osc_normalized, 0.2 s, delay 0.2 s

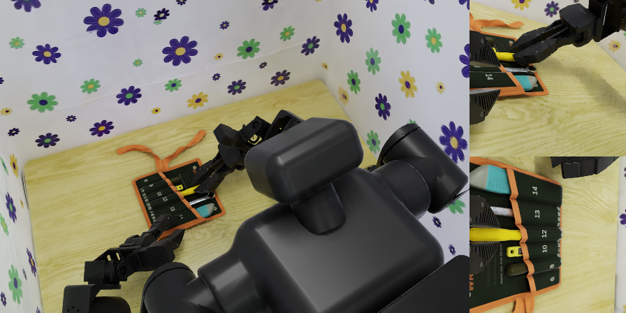R 431 3 22, 12 74 -67, 99 -15 0, 17. L 335 119 60, 41 -75 -52, -70 10 -71, 28. Camera -203 281 1108, 50 -31 -81, -53 -85 0

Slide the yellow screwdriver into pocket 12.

[0.001, 0.030, 0.003, 0.005, 0.001, 0.000, 1.00, 0.000, 0.000, 0.000, 0.000, 0.000, 0.000, 0.45]
